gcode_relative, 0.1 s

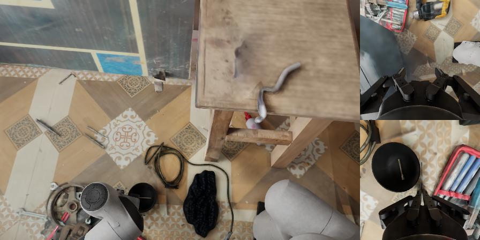R 528 -228 20, 0 0 -100, -5 100 0, 3. L 335 271 327, 4 2 -100, -100 5 -3, 85. Camera 301 -171 1057, 9 -39 -92, -98 -22 0

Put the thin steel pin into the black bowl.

T1 G91 G1 X1.3 Y3.4 Z6.3 A0.0 B0.0 C0.0 S0.1
